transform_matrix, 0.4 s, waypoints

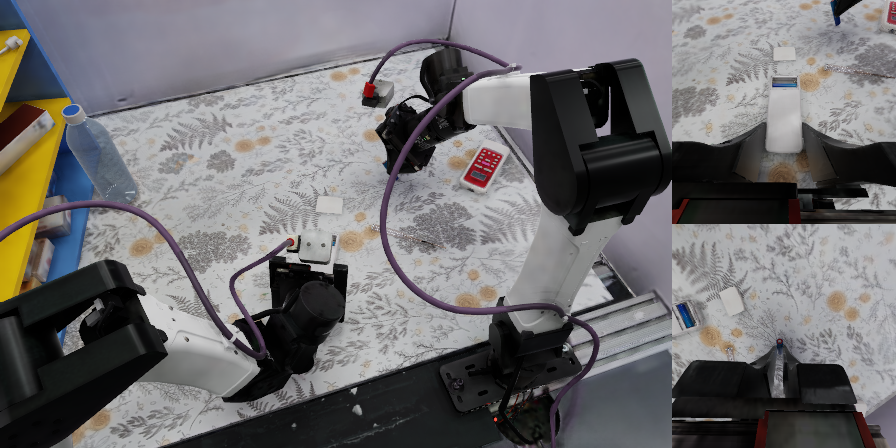R 386 -267 59, 47 47 -75, 71 -70 0, 9. L 223 -74 23, 85 -40 -36, -42 -91 0, 54. Camera -137 3 702, 55 -17 -82, -31 -95 0
right matrix: 0.521 0.714 0.468 0.386 0.534 -0.700 0.474 -0.267 0.666 0.003 -0.746 0.059; gripper: 0.009
left matrix: 0.325 -0.424 0.845 0.223 -0.150 -0.906 -0.397 -0.074 0.934 0.002 -0.358 0.023; gripper: 0.054

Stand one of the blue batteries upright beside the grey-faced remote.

right matrix: 0.269 0.686 0.676 0.435 0.310 -0.726 0.614 -0.305 0.912 0.044 -0.408 0.081; gripper: 0.000
left matrix: 0.335 -0.416 0.845 0.226 -0.157 -0.909 -0.386 -0.071 0.929 -0.004 -0.370 0.022; gripper: 0.040
